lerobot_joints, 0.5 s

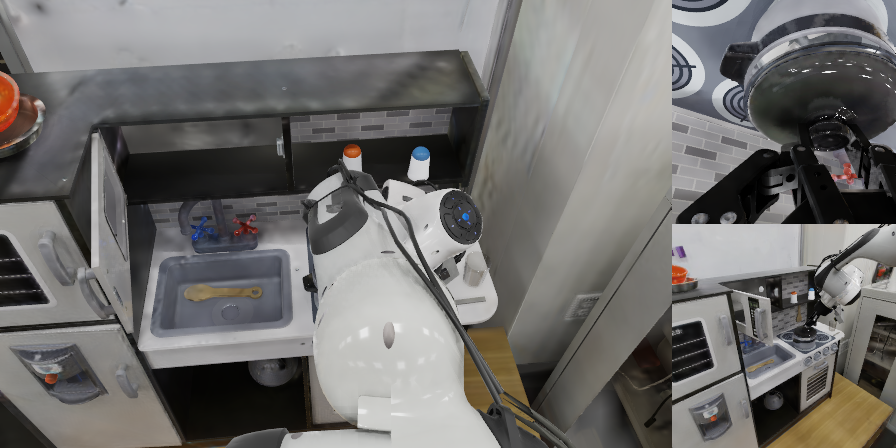R joints -10 28 -5 -103 56 148 -88, 733 -132 107, 52 29 -80, -48 88 0, 31. Camera 142 0 858, 66 -13 -74, -18 -98 0
{"j1.pos": -9.7, "j2.pos": 28.3, "j3.pos": -4.9, "j4.pos": -103.3, "j5.pos": 55.5, "j6.pos": 147.9, "j7.pos": -87.8, "grip.pos": 35}

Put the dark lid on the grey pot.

{"j1.pos": -8.8, "j2.pos": 29.1, "j3.pos": -5.5, "j4.pos": -102.5, "j5.pos": 55.6, "j6.pos": 148.2, "j7.pos": -86.8, "grip.pos": 1}
